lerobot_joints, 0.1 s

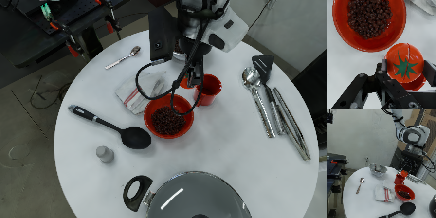R joints 3 39 -4 -101 5 141 -48, 664 -5 173, 1 1 -100, -71 70 0, 52. Camera 812 -285 579, -30 34 -89, 75 67 0
{"j1.pos": 2.6, "j2.pos": 38.9, "j3.pos": -3.8, "j4.pos": -101.1, "j5.pos": 4.9, "j6.pos": 141.0, "j7.pos": -48.5, "grip.pos": 62}

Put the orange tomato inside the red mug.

{"j1.pos": 6.1, "j2.pos": 43.7, "j3.pos": -4.6, "j4.pos": -94.2, "j5.pos": 4.4, "j6.pos": 138.4, "j7.pos": -40.8, "grip.pos": 14}
